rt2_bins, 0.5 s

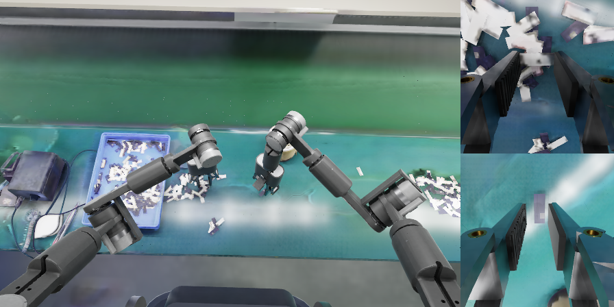R 477 -107 41, 0 0 -100, 67 74 0, 20. L 497 96 35, 0 1 -100, 22 -97 -1, 31. Camera 20 2 1193, 45 1 -89, 3 -100 1

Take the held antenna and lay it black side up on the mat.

0 129 134 135 152 130 116 182 128 126 137 106 128 124 255
